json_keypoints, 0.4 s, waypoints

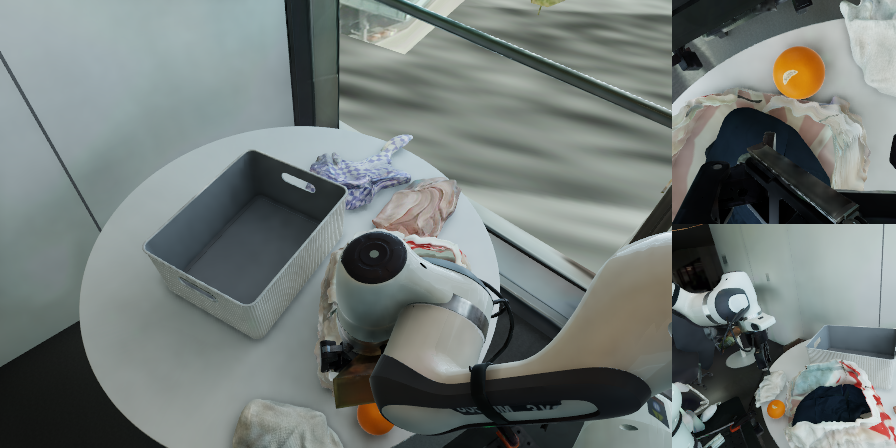R 328 117 213, 4 -8 -100, 43 90 -5, 85. Camera 60 336 969, 56 -33 -76, -51 -86 0
{"arm": {"points": [322.5, 125.7, 332.2, 305.5, 69.2, 215.3, 350.1, 163.9, 210.0]}}

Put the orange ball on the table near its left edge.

{"arm": {"points": [304.1, 102.0, 183.8, 285.3, 53.1, 63.9, 325.1, 149.7, 63.8]}}
